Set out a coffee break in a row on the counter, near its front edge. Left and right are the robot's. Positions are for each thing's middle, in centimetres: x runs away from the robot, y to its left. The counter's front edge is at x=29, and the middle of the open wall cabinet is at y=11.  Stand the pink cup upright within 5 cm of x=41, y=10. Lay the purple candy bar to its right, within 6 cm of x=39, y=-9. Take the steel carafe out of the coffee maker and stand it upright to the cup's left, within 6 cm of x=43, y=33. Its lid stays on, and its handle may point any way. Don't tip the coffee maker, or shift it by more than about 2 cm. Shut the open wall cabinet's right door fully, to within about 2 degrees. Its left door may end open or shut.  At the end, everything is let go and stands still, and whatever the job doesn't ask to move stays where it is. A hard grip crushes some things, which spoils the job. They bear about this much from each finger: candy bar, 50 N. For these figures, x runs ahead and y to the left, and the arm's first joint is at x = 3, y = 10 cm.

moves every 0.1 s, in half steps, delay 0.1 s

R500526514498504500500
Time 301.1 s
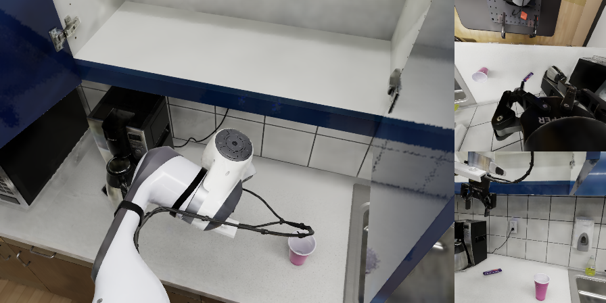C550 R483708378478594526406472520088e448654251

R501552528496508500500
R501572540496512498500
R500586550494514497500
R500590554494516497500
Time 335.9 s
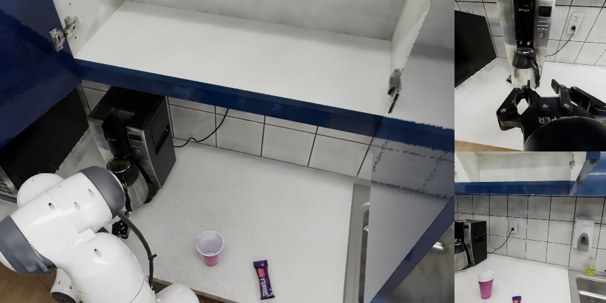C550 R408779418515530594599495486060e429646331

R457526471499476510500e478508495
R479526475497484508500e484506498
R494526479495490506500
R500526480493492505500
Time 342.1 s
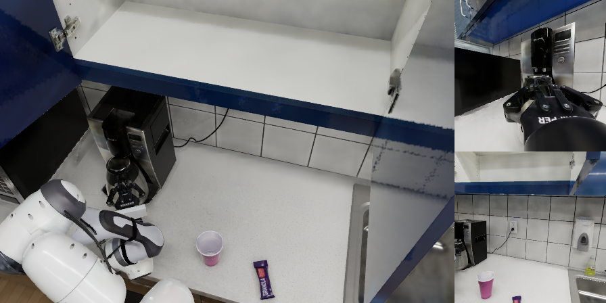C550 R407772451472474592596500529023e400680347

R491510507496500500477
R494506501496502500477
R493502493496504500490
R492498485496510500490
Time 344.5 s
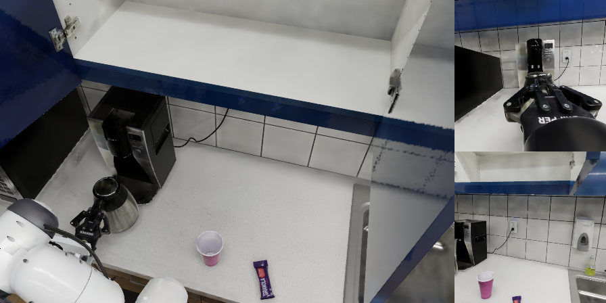C550 R394774425522479595597503478022e394673329

R500444486507508491490
R501446490507506491490
R503446490507506491490
R503446490507504491490
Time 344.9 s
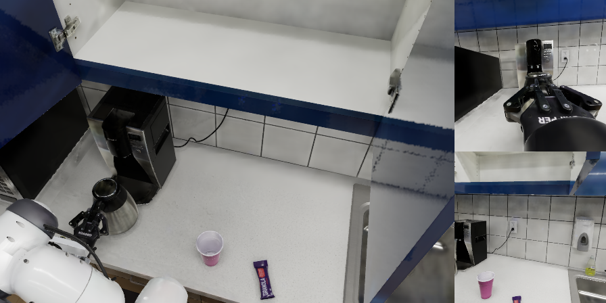C550 R394774424524480595597503476022e394673329

R503446490507504491490
R503452490505504491490
R505464493505504494490
R508472497504502496490
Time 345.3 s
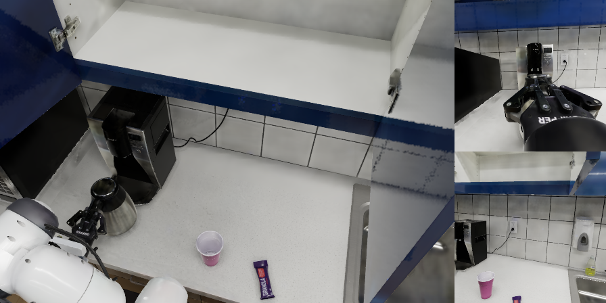C550 R393770423525478594597501475022e395671328

R508482501
R506492505
R502500504
R497504506
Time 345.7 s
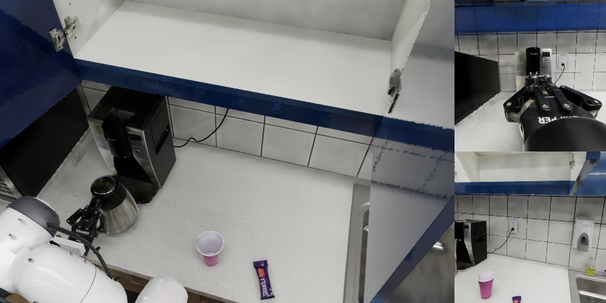C550 R394767422526476594596500474022e397669328

R496504504
R494504503
R494504503
R494504503
R494504503
R496502504
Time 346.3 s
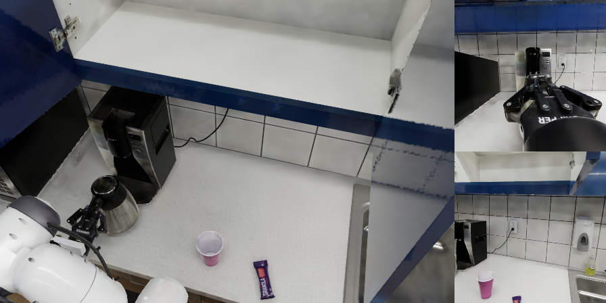C550 R394767422525476594597500474022e397669328

R498504504
R498504504
R500504502
R527504489500508500490
R555504478500516500490
R583504465500522500490
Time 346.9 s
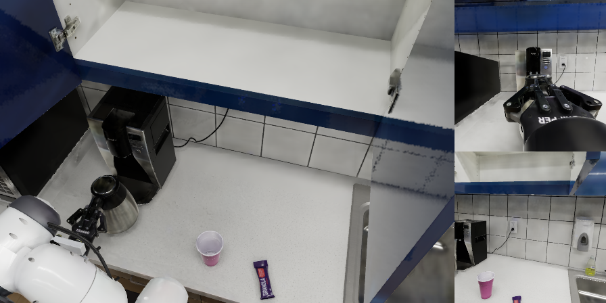C550 R395767422526476594596500474022e397669328

R575502464500520500490
R581500459500522500490
R586496454502524502490
R598494449502526504490
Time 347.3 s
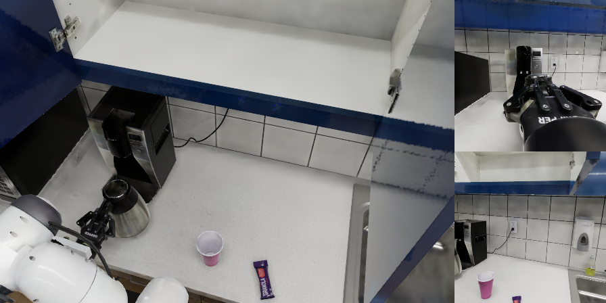C550 R404768419534476591593498464022e397669329

R581494457502520504490
R581496457502520504490
R579496457504520504490
R579496457504522504490
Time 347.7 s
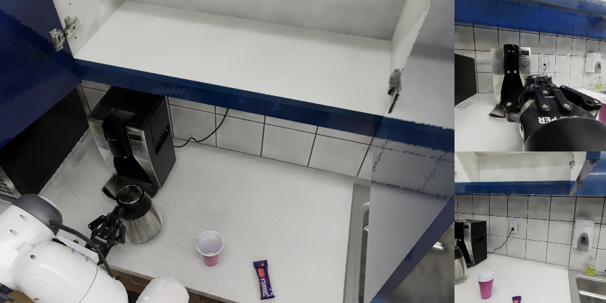C550 R415769414543476587589497455022e397669329

R562494465504516504490
R550504470502514504490
R541510473504510504490
R537516474504510504490
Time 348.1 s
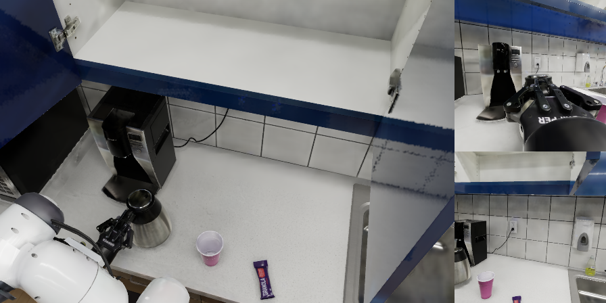C550 R422770411549476584586498449022e397669330

R533516478504508504490
R526518481504506502490
R520518484504506502490
R516520486504506504490
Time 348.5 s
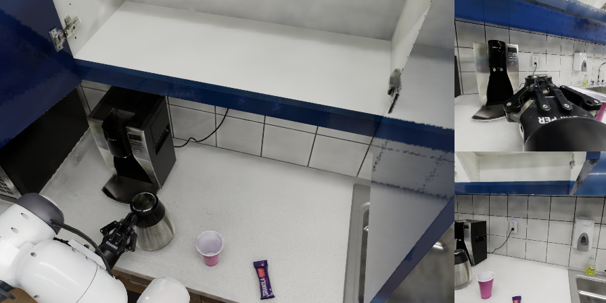C550 R425772410550476583585498448022e397671331

R514520487504506504490
R513522489504506504490
R513520489504506504490
R515516490504506504490
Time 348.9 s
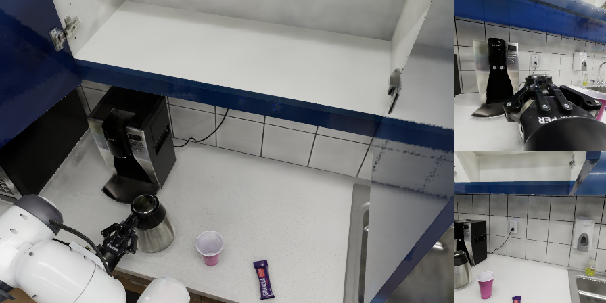C550 R425774409550476583585498448022e395673332

R515510490504506504490
R515510490502506504490
R515510490502506504490
R516510488502506504490
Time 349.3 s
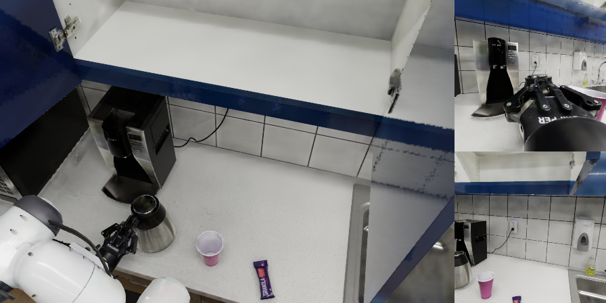C550 R425775409550476583585498448022e395674332

R513508489
R509508493
R505506494
R502506496
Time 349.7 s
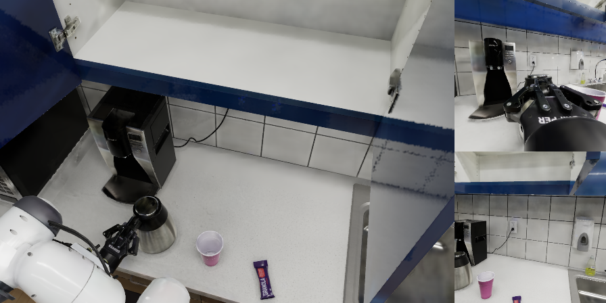C550 R427775408553475581584500446022e394675332

R500506498
R500506498
R500506498
R498506498498498500526
R496506496498498500526
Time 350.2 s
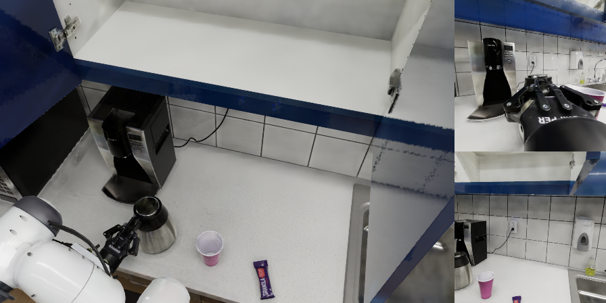C550 R427775408553475581584500445022e394675332

R496504496498498500526
R496504498498498500518
R489462489498500500508
R484420480
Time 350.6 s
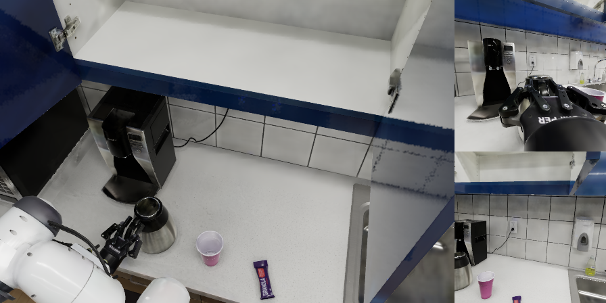C550 R427775408553475581584500445048e395674332

R484384480500502498500
R488360483498504500500
R512358487498508500500
R537362490498510500500
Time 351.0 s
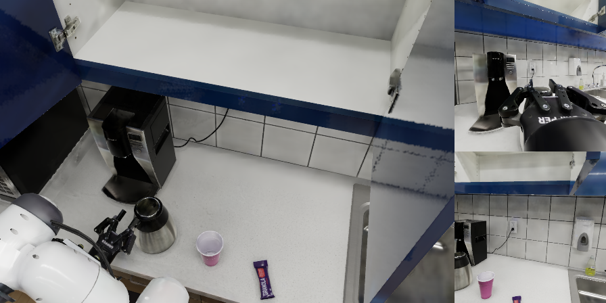C550 R424761406554470579583501444048e400666328

R573374492498516498500
R597384493499518494500
R615396495501520494500
R623406498501520494500
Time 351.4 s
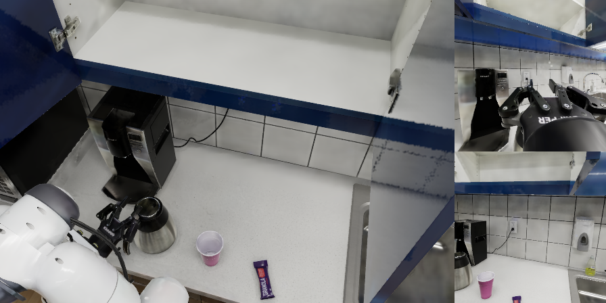C550 R433742405560465572577501436048e412653325

R629410501501520494500
R629412503501518492500
R631414501503520492500
R631418497503520492500
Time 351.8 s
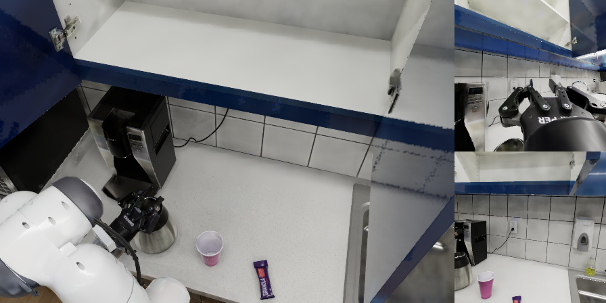C550 R452728404567458562568500427048e424646324

R620430494501518494500
R608442492500516496500
R594452491498514498500
R588458490498514498500
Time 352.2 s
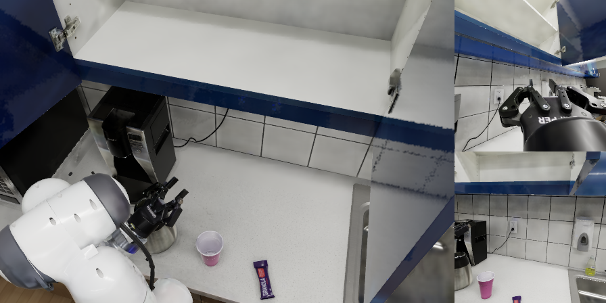C550 R470717402571452552559500419048e435641324

R588462488498514496500
R586464488500514496500
R588468484500514496500
R589472482501516494500
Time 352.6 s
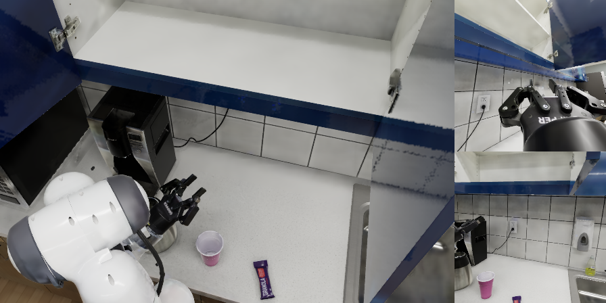C550 R483712399574448543550500414048e442639324

R585476482500514496500
R587480480501516494500
R587482476501516494500
R585484476501516494500
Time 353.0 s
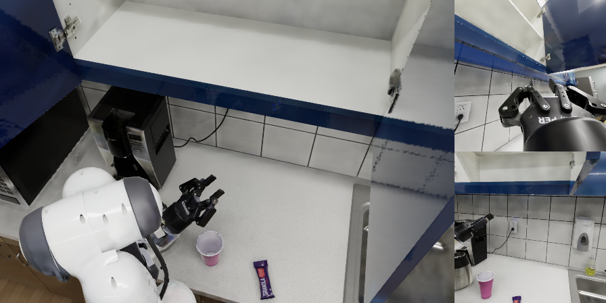C550 R496708395575444534541499409048e447639325

R588486474501516494500
R590486474503516494500
R587488476503514494500
R566492483502508496500
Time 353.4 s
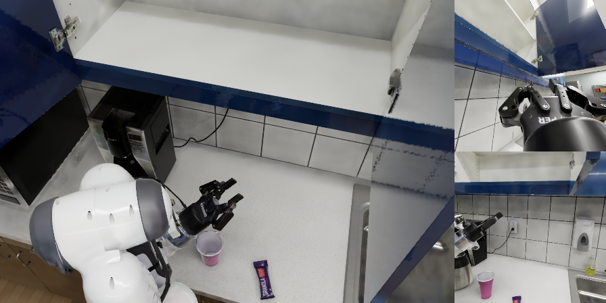C550 R509705389577441524530499405048e450639326

R556494488502504496500
R547496491502502496500
R545498493503502494500
R541498497502502496500
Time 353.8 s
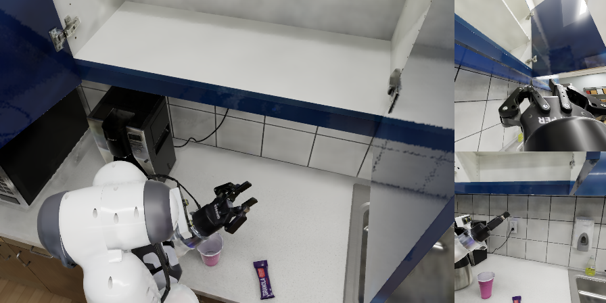C550 R517704385577439518523499403048e452639327

R536498500502500496500
R532498506
R529496507502498496500
R527496507
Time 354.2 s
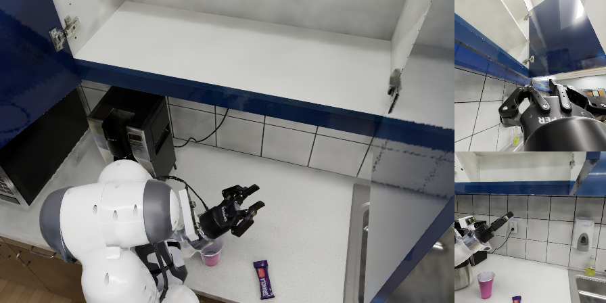C550 R521703383576437516519498402048e452639328

R527496507504498498500
R527498509504498498500
R523498511
R517500514
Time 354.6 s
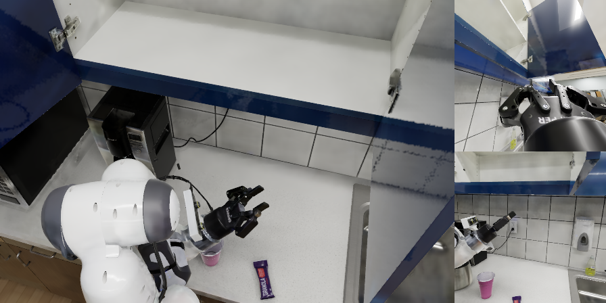C550 R524703382575436514517499402048e452640329

R512500516502494500500
R512500516502494500500
R512502516502494500500
R512502516504494500500
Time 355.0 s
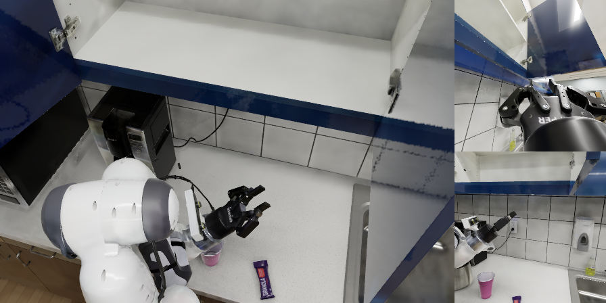C550 R524703382575435514517499401048e452640330

R511502513
R509504509e504500502
R505506507
R504508504
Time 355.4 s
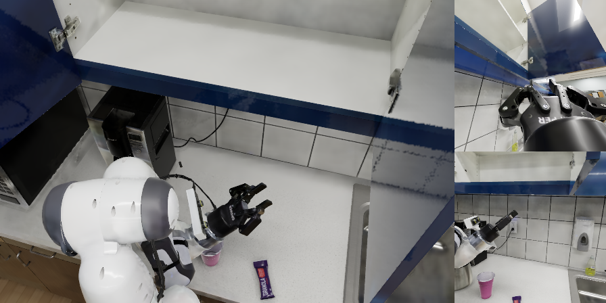C550 R525702383574434514519500402048e452640331

R498508504
R496506504
R496502502
hold
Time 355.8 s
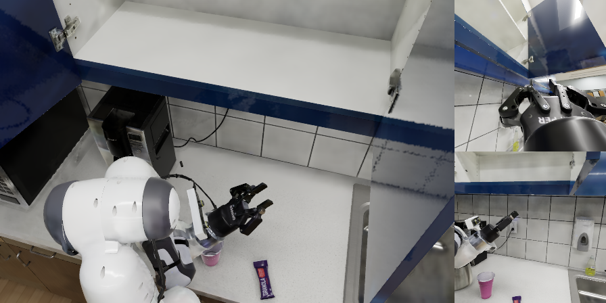C550 R526703384575435515520500402048e452640331

hold
hold
hold
hold
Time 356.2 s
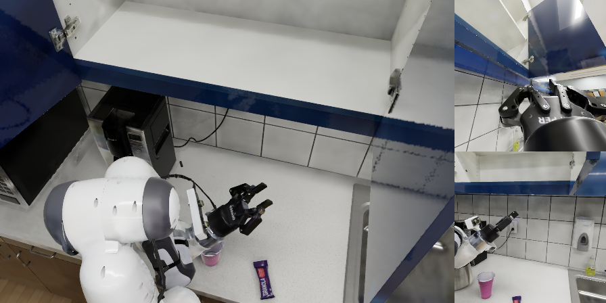C550 R526703384575435515520500402048e452640331

R517502494498506500500e502500502
R565504481498514498500e499512528
R633504461501528494500e493528562
R703488431502538486500e490550602
R754456396503544474500e492574636
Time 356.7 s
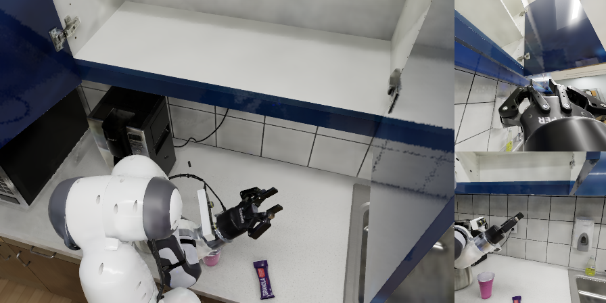C550 R536704379577436508511500401048e453642334

R692452421501530474500e487566615
R688416407496528465500e492582626
R675382397493524459500e497596629
R671348383489522454500e509606630
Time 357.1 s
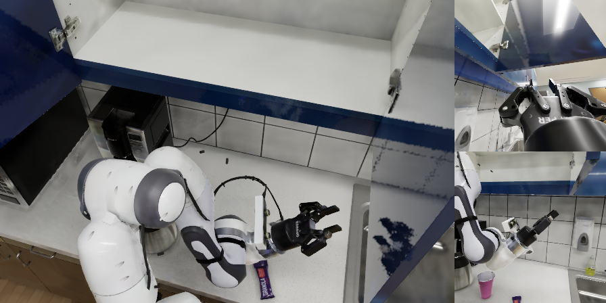C550 R569698361570430490489503401048e456649348

R645336392487516456500e517606619
R596364435484508464500e511590594
R546412485487500476500e498566566
R512454519489496487500
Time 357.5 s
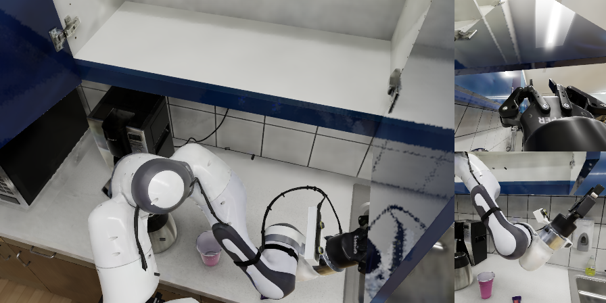C550 R591678341555418485477503403048e460659360

R499476530493494493500
R493482523496494496500
R494482515498496496500
R495482511
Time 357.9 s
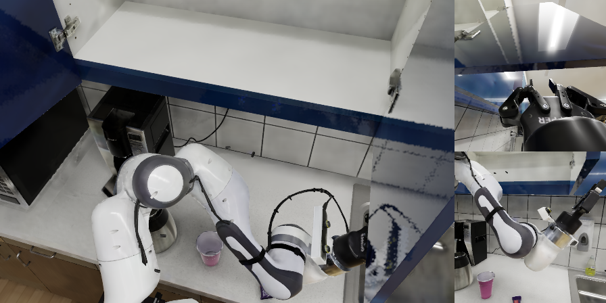C550 R592676343553416489478499402048e460663364

R495484509
R495488506
R498494502
hold
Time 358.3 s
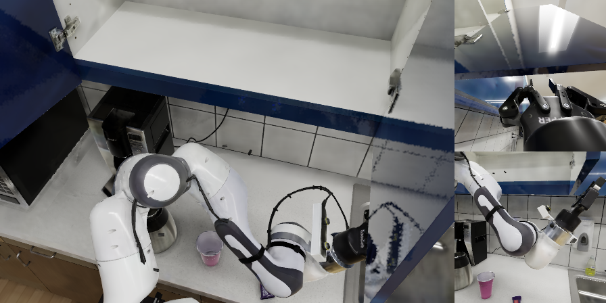C550 R591674344552415489479499402048e458664365

hold
hold
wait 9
R484496500500500500460
R469492505500500500460
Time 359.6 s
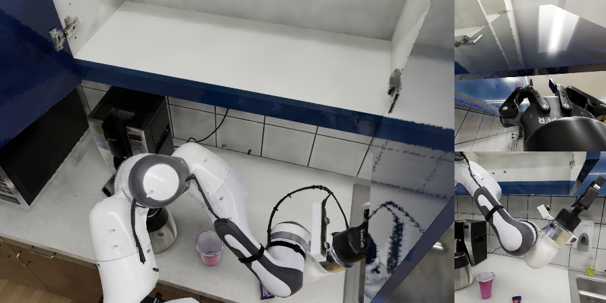C550 R591674344552415489479500402047e458664365

R461492508500500500460
R457494509500500500465
R459498509500502500476
R461500508500502500486
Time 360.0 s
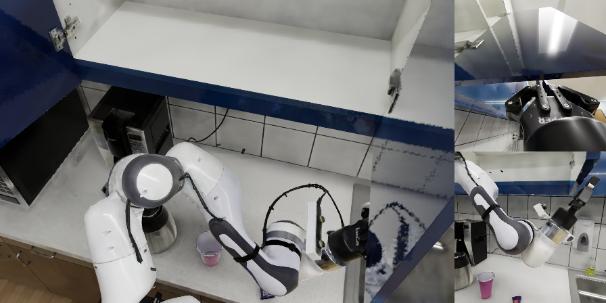C550 R588673345552415489480500402009e454663364

R455498507500498502500
R449498508498496502500
R432498512500490502500
R419496519500486500500
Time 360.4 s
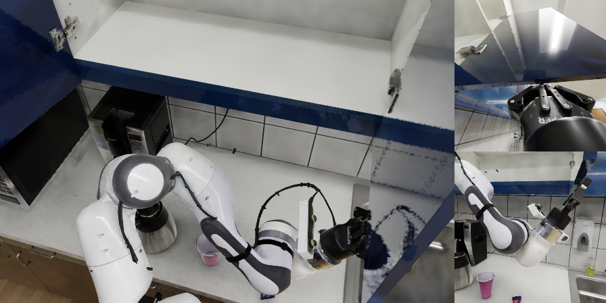C550 R583673346553416490482500402000e449663363

R404496527500482500500
R395496534500478500500
R412496526500482498500
R412494532500480498500
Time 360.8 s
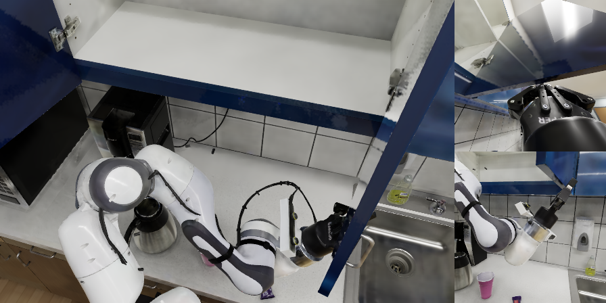C550 R573673351555416495490500401000e439660358

R412496534500480498500
R429496526502484498500
R425496536502482498500
R423496543502480498500
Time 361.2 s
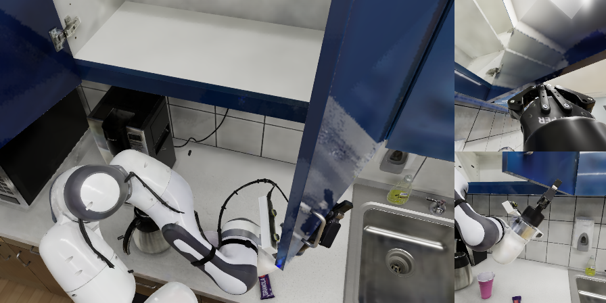C550 R563673356555417500499499400000e429659352

R435496537500484498500
R432496547500482498500e449496454
R431496554500480498500e447498452
R445494544500484498500
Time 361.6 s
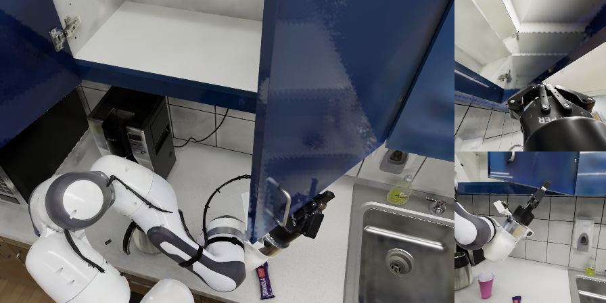C550 R554674363556417504508500400000e422658347

R443492556498482498500
R442492564498482498500
R452494553498486500500
R452494565498484500500
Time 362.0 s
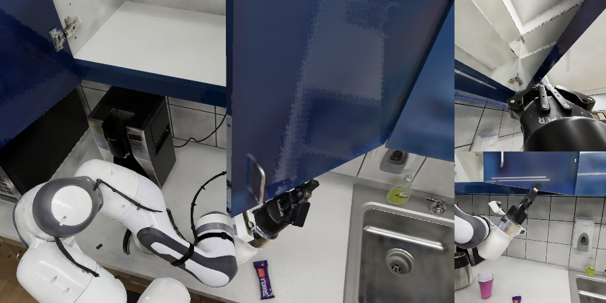C550 R547674371555417509517501401000e417658342

R453494573498484500500
R463492562498488500500e476510485
R467492577498486500500e481512494
R468492589496484498500
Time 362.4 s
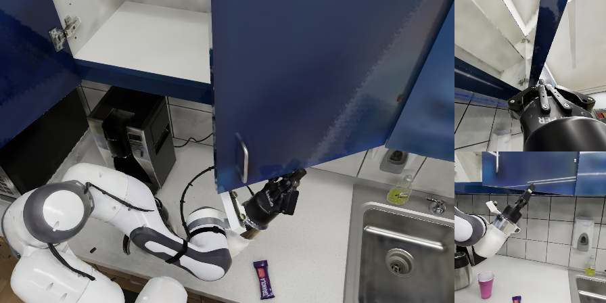C550 R542674379555418513526502403000e414658339

R473494577496486498500
R474494590496482498500
R476496602496480498500
R484496589494482497500
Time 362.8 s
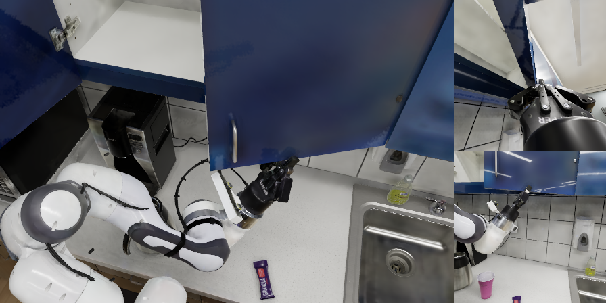C550 R539673388554418516532502405000e412659339

R489498597494480497500
R495498596496480500500
R500498589496480500500
R503498583496484500500
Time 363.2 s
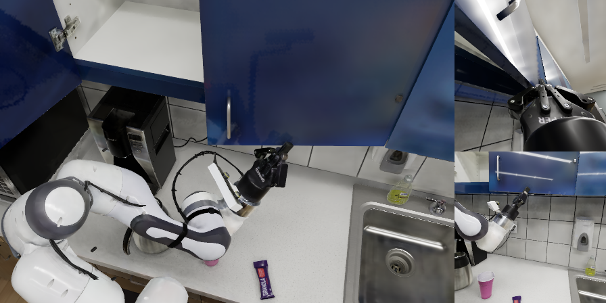C550 R537673399553418522540501408000e413660341

R504500573496486498500
R505500563496488498500
R506500555498490498500
R505500545496492498500
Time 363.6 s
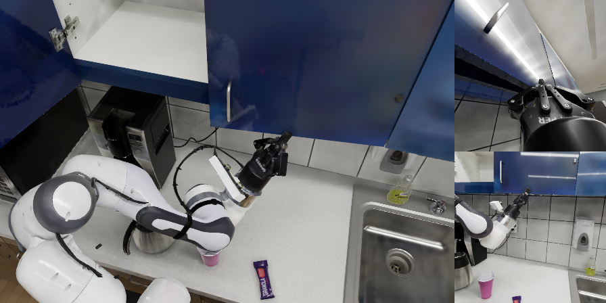C550 R538673407552418525544501410000e415661344

R503500541496494500500
R504502539496494500500
R502502538
R504502539
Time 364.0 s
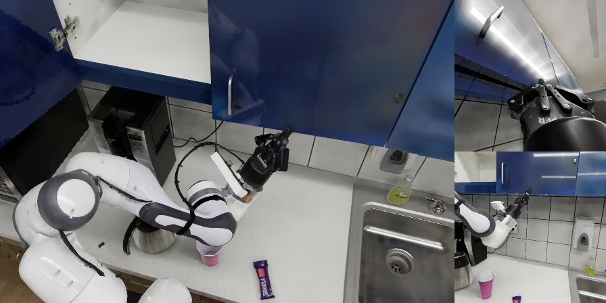C550 R539673410552418525546502411000e416661346

R503502541
R504502537
R503502530
R501502526
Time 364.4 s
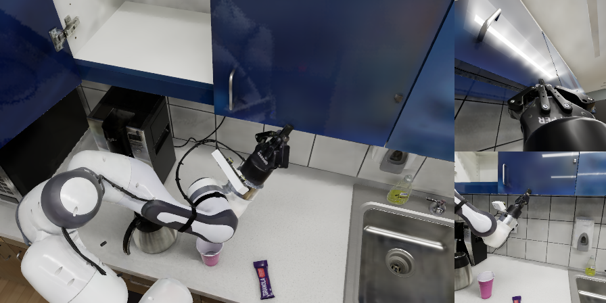C550 R539673413552418525546502411000e417662347

R499502522
R497502522
R497502522
R497502522
R497502522
R497502522
